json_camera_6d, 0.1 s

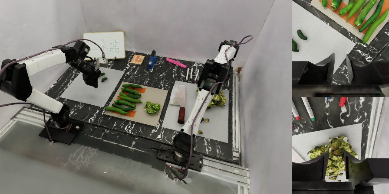R 419 -84 1109, 14 51 85, 89 32 -33, 40. L -268 -74 1041, 56 44 70, 29 69 -66, 27. Camera 829, -1 -69 -72
{"right": {"position": [0.419, -0.084, 1.109], "rotation": [0.441, -0.799, 0.409, 0.887, 0.319, -0.334], "gripper": 0.040}, "left": {"position": [-0.268, -0.074, 1.041], "rotation": [0.776, -0.577, -0.253, 0.295, 0.687, -0.664], "gripper": 0.027}}

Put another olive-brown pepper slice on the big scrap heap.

{"right": {"position": [0.415, -0.093, 1.082], "rotation": [0.431, -0.826, 0.364, 0.887, 0.314, -0.338], "gripper": 0.040}, "left": {"position": [-0.268, -0.074, 1.041], "rotation": [0.775, -0.578, -0.255, 0.294, 0.687, -0.664], "gripper": 0.028}}
